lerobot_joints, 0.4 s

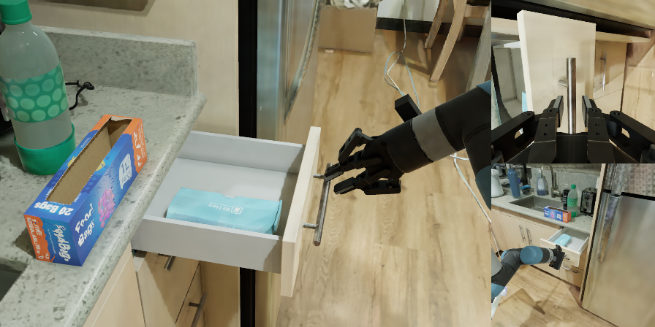R joints -242 -54 136 -189 -42 23, 492 -254 -73, 75 16 -64, -62 -13 -77, 24. Camera 327 478 511, 34 -73 -60, -91 -42 0
{"j1.pos": -242.4, "j2.pos": -54.1, "j3.pos": 135.6, "j4.pos": -189.0, "j5.pos": -42.1, "j6.pos": 23.4, "grip.pos": 28}

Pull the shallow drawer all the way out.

{"j1.pos": -240.3, "j2.pos": -51.2, "j3.pos": 133.9, "j4.pos": -192.3, "j5.pos": -43.2, "j6.pos": 26.2, "grip.pos": 20}
